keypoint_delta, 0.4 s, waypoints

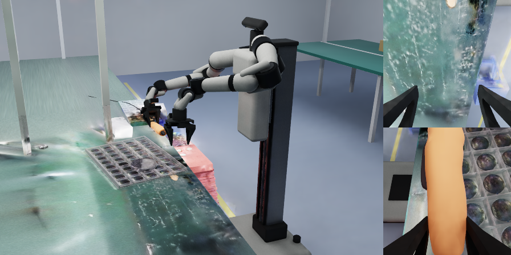R -191 725 2031, 23 69 -68, -94 -2 -35, 38. L -47 632 1561, 0 98 -18, 94 6 33, 66. Camera 826, 0 34 94, 100 0 0

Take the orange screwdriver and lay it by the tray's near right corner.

R488532600468500490538503516 L500500498504500501496500498
